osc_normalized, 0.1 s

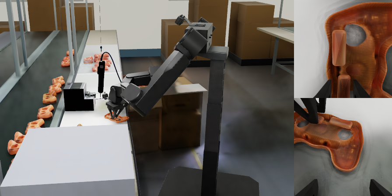R 578 17 31, 9 81 -58, 99 -11 0, 56. L 546 138 29, 17 -8 -98, -43 -90 0, 24. Base. Camera -122 1827 797, 26 -90 -34, -96 -27 0

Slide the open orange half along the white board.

[0.000, 0.000, 0.000, 0.000, 0.000, 0.000, -0.12, 0.001, 0.011, 0.030, 0.008, 0.008, 0.006, 0.51, 0.000, 0.000, 0.000]
